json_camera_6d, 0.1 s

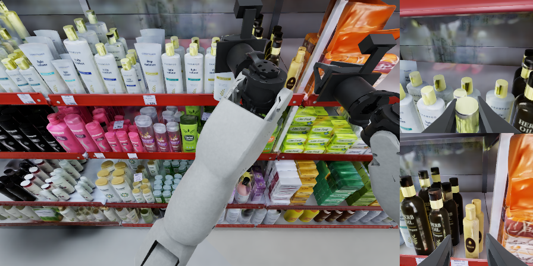R 296 -157 466, -9 -73 68, 100 -4 8, 36. L 67 -222 474, -18 -70 69, 98 -12 14, 21. Base. Camera 1042, -1 -68 -73
{"right": {"position": [0.296, -0.157, 0.466], "rotation": [0.032, -0.682, -0.731, 0.996, -0.043, 0.083], "gripper": 0.036}, "left": {"position": [0.067, -0.222, 0.474], "rotation": [0.015, -0.700, -0.714, 0.984, -0.118, 0.137], "gripper": 0.021}, "base": [0.000, 0.000, 0.000]}

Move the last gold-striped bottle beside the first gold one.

{"right": {"position": [0.315, -0.152, 0.464], "rotation": [0.045, -0.682, -0.730, 0.995, -0.039, 0.097], "gripper": 0.036}, "left": {"position": [0.080, -0.228, 0.475], "rotation": [0.023, -0.693, -0.720, 0.978, -0.136, 0.161], "gripper": 0.010}, "base": [0.000, 0.000, 0.000]}
